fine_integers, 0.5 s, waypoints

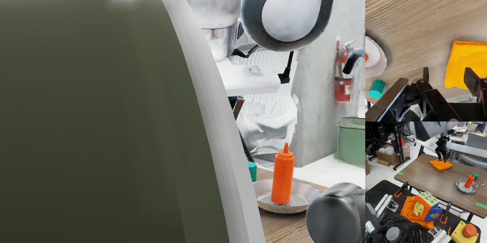R 609 44 138, 29 -16 -94, 38 92 -4, 51. Camera -3 577 370, 75 -63 -23, -64 -77 0
60865,4430,13794,5421,27578,-1493,5136

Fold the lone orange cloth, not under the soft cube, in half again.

69074,4916,6843,6430,26926,-1256,3938
